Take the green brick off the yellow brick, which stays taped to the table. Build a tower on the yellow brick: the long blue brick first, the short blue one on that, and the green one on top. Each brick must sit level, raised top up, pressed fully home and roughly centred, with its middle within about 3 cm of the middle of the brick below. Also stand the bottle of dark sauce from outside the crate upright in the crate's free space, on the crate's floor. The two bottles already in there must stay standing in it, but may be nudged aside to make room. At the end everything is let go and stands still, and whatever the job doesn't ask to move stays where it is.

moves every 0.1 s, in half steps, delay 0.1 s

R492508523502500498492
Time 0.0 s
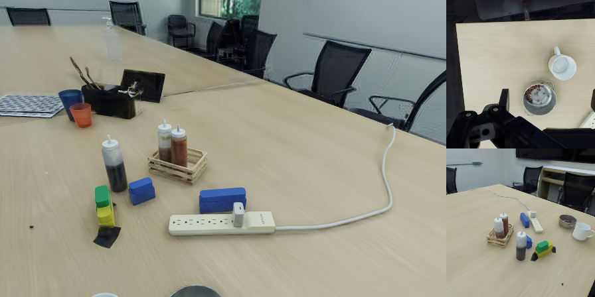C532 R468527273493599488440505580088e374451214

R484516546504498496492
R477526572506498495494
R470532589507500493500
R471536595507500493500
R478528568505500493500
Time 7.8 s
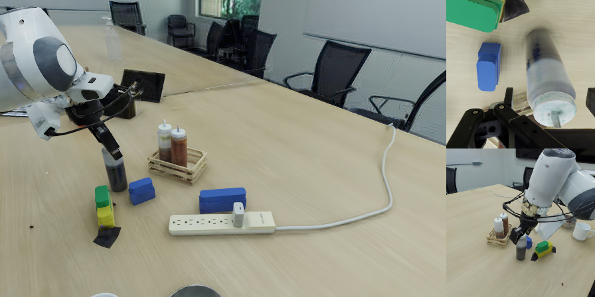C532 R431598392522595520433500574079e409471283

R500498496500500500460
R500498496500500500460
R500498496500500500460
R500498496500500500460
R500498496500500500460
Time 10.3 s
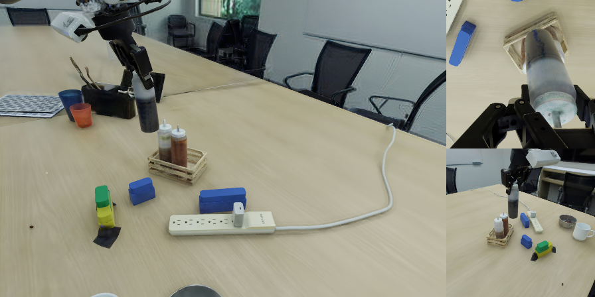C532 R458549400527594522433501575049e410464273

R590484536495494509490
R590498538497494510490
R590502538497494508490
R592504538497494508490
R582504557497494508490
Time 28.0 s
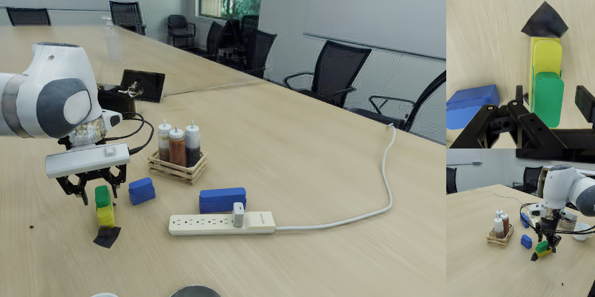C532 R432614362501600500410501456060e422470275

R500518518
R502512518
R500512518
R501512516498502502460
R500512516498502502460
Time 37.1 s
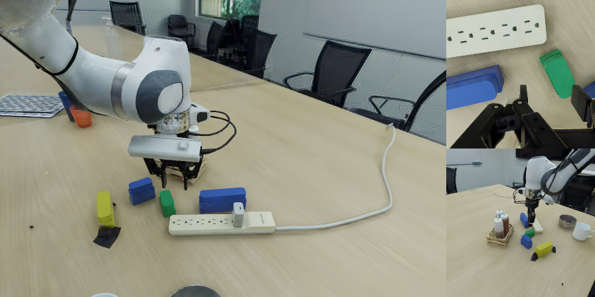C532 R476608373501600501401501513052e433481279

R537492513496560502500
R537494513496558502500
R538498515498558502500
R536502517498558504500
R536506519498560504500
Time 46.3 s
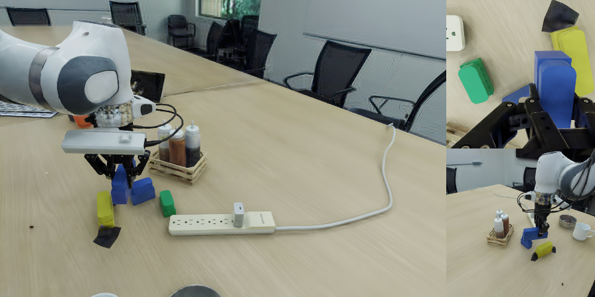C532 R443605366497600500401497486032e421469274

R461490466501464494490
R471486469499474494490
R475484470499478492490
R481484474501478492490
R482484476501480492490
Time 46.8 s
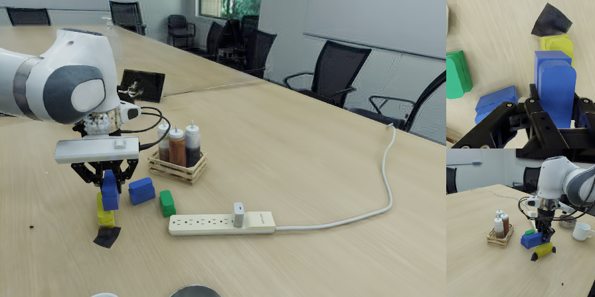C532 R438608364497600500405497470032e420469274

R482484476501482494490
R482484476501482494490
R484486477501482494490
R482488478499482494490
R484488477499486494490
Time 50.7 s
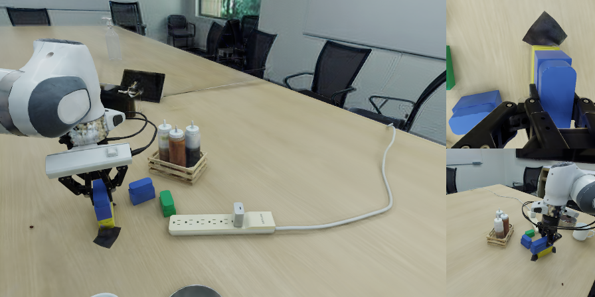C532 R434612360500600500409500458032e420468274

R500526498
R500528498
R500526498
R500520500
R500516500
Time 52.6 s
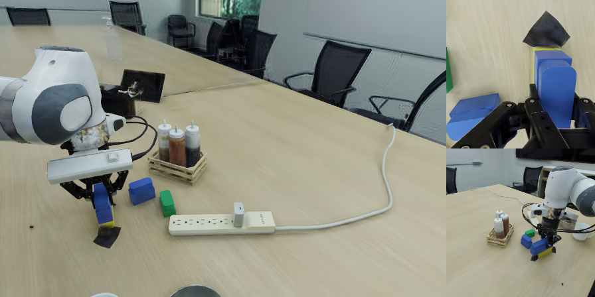C532 R434614360500600501409500458032e420469275

R500498498500502500514
R500498498500500500508
hold
hold
hold
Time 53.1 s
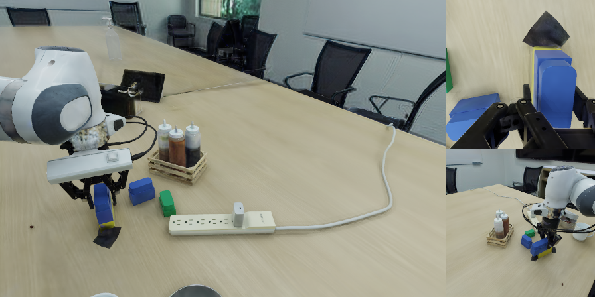C532 R434614360500600501409500458046e420469275

hold
hold
hold
hold
R498472500500500500514
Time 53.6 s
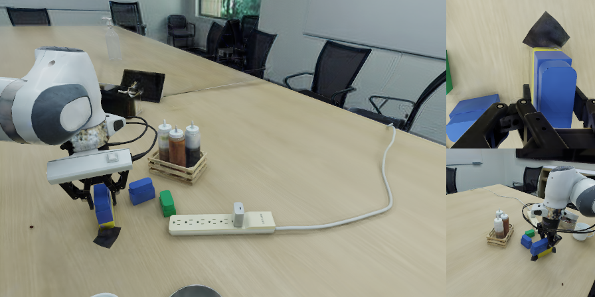C532 R434614360500600500409500459046e420468274

R500446500500500500514
R500426500500510500512
R499416494498520500500
R499422490496534500500
R501432488494544501500
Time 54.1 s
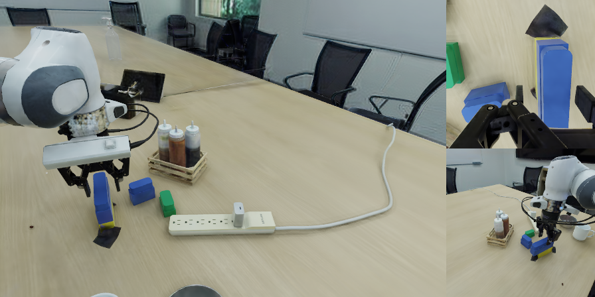C532 R435604362500600503406501467060e417465271

R503448494494550501500
R508458503494554501500
R513472515494554503500
R522480524494556503500
R527490530492556503500
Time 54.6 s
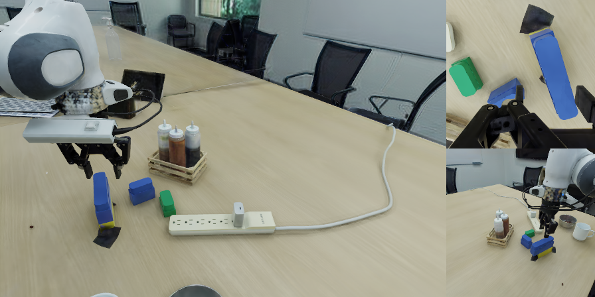C532 R437595365501600504400501499060e413462269

R529498535492556503500
R528512540492556503500
R528522542494556503500
R526534540494556505500
R526540538492556505500
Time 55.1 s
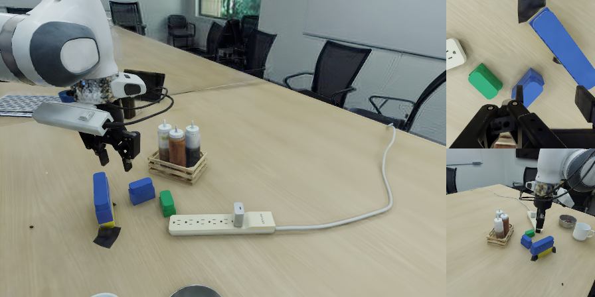C532 R443594371502600504406500533060e414465273

R525544536492556505500
R525546536492556505500
R523546534492552505500
R519544528492546505500
R516540525492540503500
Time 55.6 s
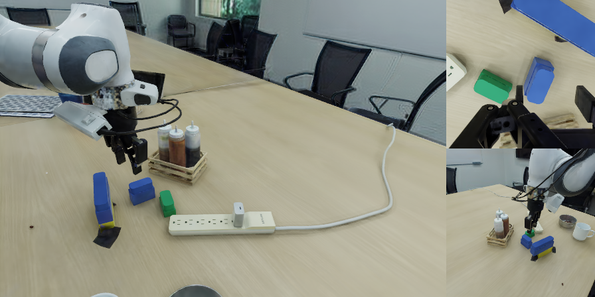C532 R447600377501600503422499562060e416470279

R511530515492528503500
R509528511492524503500
R509526507494522503500
R509526507494524503500
R509528507492524503500
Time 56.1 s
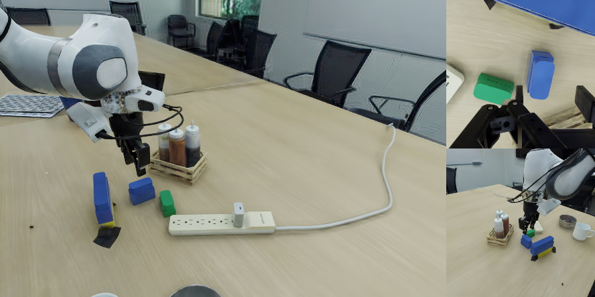C532 R449602380501600503432499574060e417474283

R509530509492524503500
R507528507492518503500
R504524502492512503500
R502520498492508503500
R502516496492506503500
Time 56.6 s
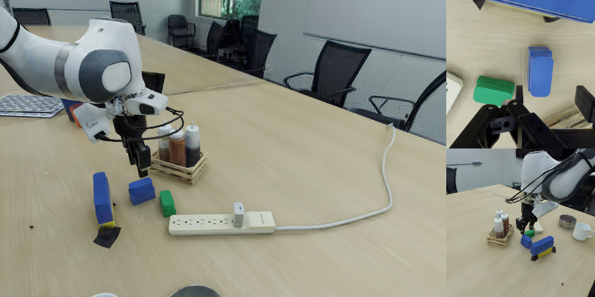C532 R450604382501600503439498579060e417476285

R501514494492504503500
R501514494492504503500
R502514496494502503500
R500512500
R500508500
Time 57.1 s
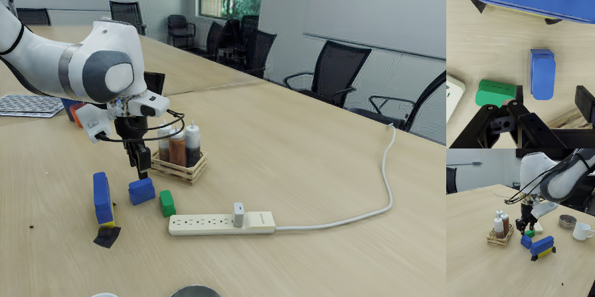C532 R450606381500600500440500580060e417477285

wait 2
R500496500
R500496498
R500496498
R498496498
R498496498
R498496498
R498496498
R498498498
R500516496
R500534496
R500556496
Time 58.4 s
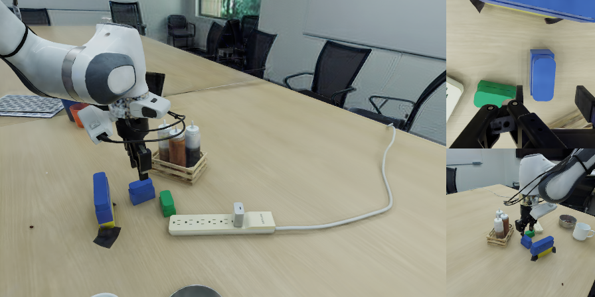C532 R450607382500600499441500580060e418479287

R502576498
R504582502
R509580507
R511568511506500495500
R513558513506500495500
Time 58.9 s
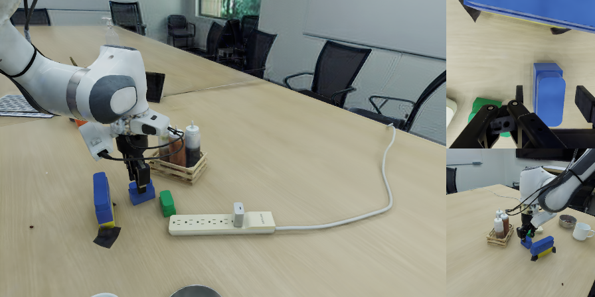C532 R448618379497600498441500580060e420483289

R515542515506500495500
R515534515505500493500
R515524515505500493500
R515518515505500493500
R513514515505498493500
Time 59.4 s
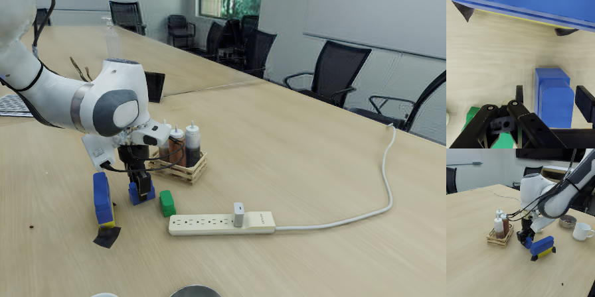C532 R448623380497600498441500581060e421486291

R513512513503498494500
R513512513503498494460
R511512511504500496460
R507510507502500498460
R504506504502500498460
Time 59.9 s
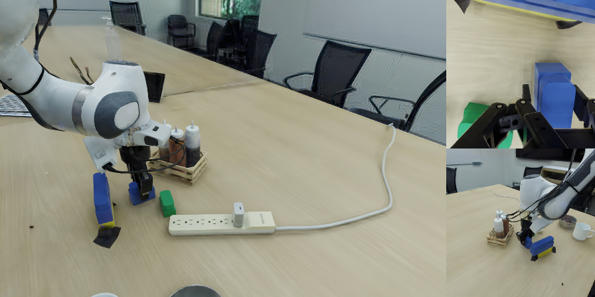C532 R450624381500600500440500580037e420486292

R502502502500500500463
R500500500500500500468
R500500498500500500468
R500500498500500500468
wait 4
R500476498
R498452498
R495436494500484500490
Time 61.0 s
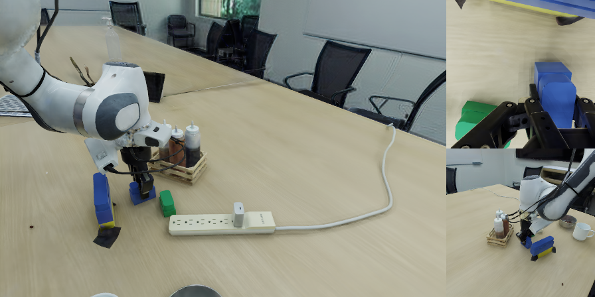C532 R450624382500600500440500580031e420486292

R493422491498468500490
R484418479496454502490
R477420470494448503490
R474422462494444505490
R476424456494444505490
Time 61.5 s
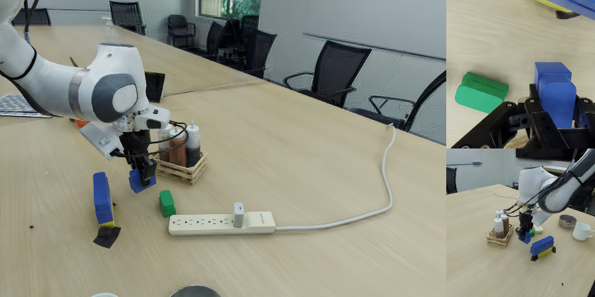C532 R450613384502600502423500564031e419481288

R473426452494442505490
R473426452494442503490
R471426450494442503490
R469426451494442503490
R469428449494442503490
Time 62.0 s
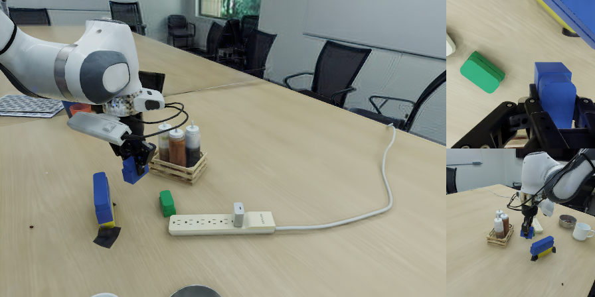C532 R447603381501600502406500535031e419474282

R469430447494442503490
R465436443494440501490
R460444439496440500490
R456464434496442500490
R455482430496442500490
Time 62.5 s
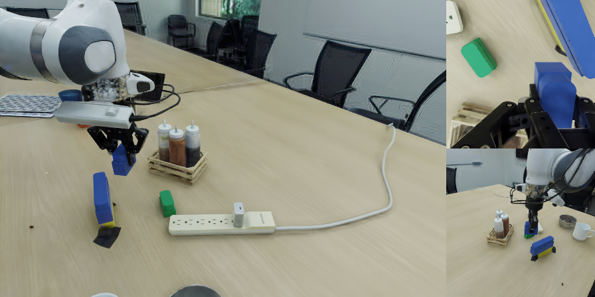C532 R442595376500600502400500501031e417469276

R458498434496444500490
R465504443498450500490
R472504454500458500490
R481498466502470500490
R485494471502474498490
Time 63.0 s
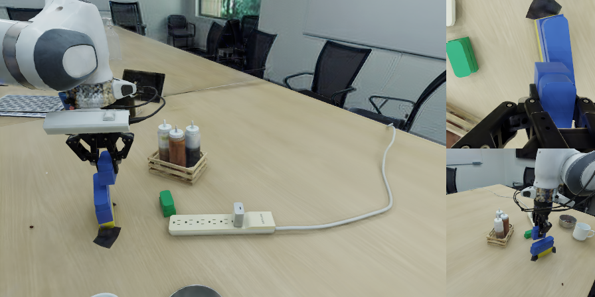C532 R435598369499600499403499475031e416466273

R487492473502476498490
R485492473502476498490
R485492473502476500490
R485492473502476500490
R488492475502478500490
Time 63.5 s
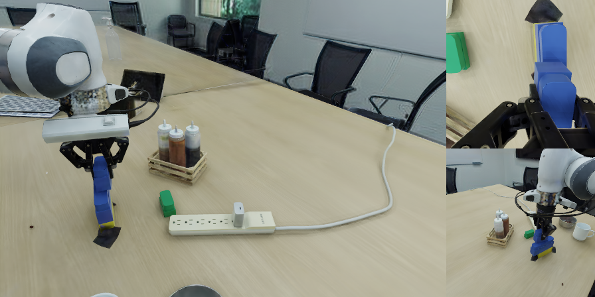C532 R433600367499600499407499464031e416465272

R490488479502482500490
R494486482502488500490
R497482484502492500490
R497482486502492498490
R497482486502494498490
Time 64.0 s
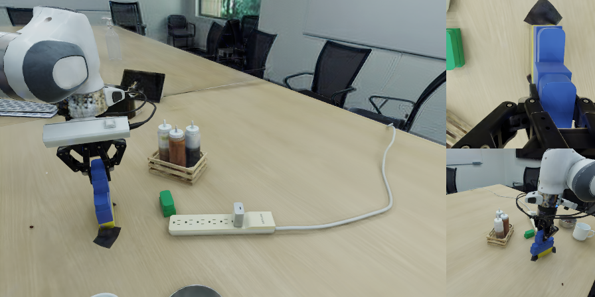C532 R433600366499600499409499459031e416465272

R497482486502494500490
R499484488
R499488490
R499494494
R496498498
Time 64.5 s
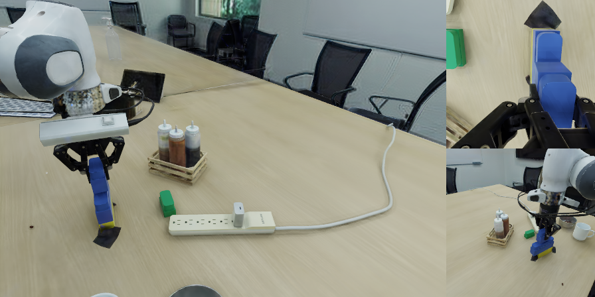C532 R433598364500600500410500457031e415463270

R496502502
R496502504
R498502504
R498502504
R498502504
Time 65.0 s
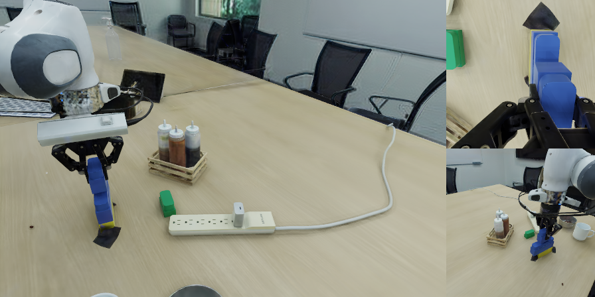C532 R432598364500600500410500457031e415463269

R500502504
R500502504
R500502504
R500502504
R503506506
R503510508
R503516510
R505520510
R505524510
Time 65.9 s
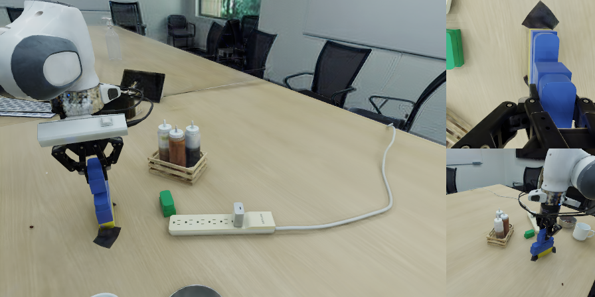C532 R432599364499600500410499457031e415463270

R507526509
R507528505
R508528503
R508524503
R506526501
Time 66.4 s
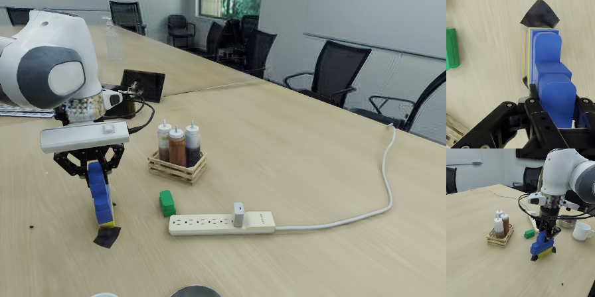C532 R432602364498600501410498457031e417465271

R504528500
R504526500
R502528500
R502528500
R502524500
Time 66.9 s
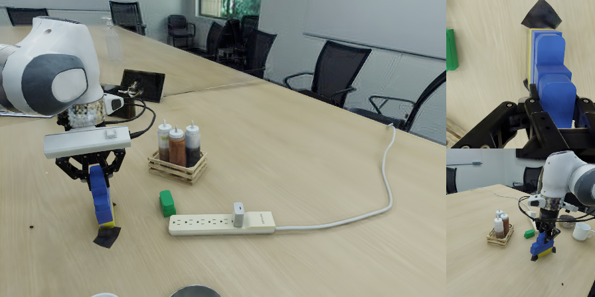C532 R432604364497600501410498457031e418466272

R502520500
R502516500
R502514500
R502514500
R502514500
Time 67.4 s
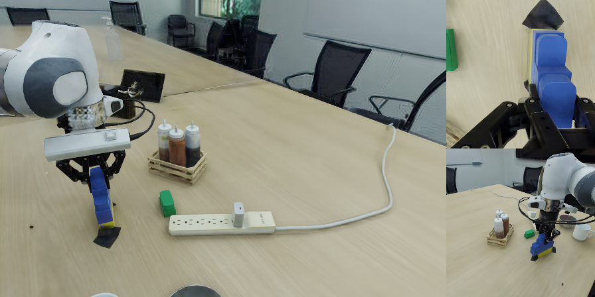C532 R432605364499600500410499456031e418466273

R502512500
R502512500
R502512500
R502512500
R502512500
R502512500
R502512500
R502512498
R502506498
R502498498
R502498498500502500514
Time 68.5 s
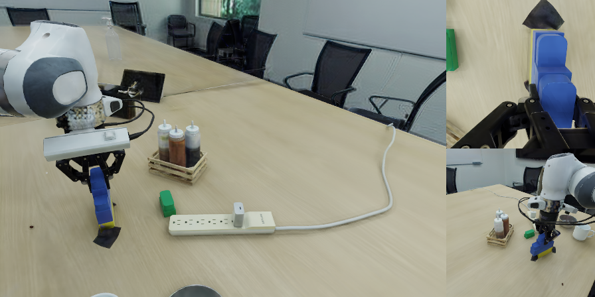C532 R432605364499600500410500456031e417466273

R502498498500502500514
R502498498500502500515
R502496500500502500508
R504494500
R504494502
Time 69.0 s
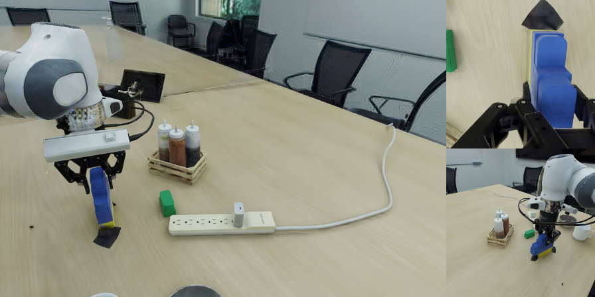C532 R432606364499600500410499457045e417466273

R504494500
R502494500
R502494500
R502494500
R502494500
R502472498500500500514
R500452498498500500514
R504418498498500500512
R506390495
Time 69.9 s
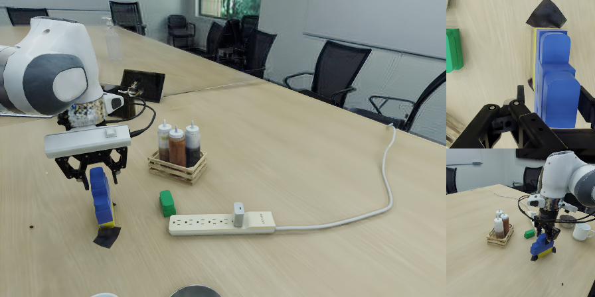C532 R433601365500600502409501458060e416465271

R536386499
R563392504496496502500
R581432508494496503500
R586472512494496505500
R578502515495496507500
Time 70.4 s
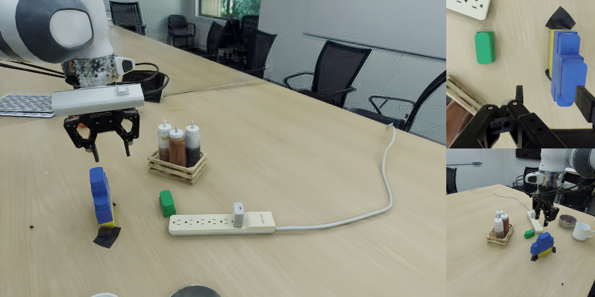C532 R446583367503600502409503459060e414461266

R568538518495494507500
R562564522495494507500
R556578521495494507500
R554590523495494507500
R553592525496494504500
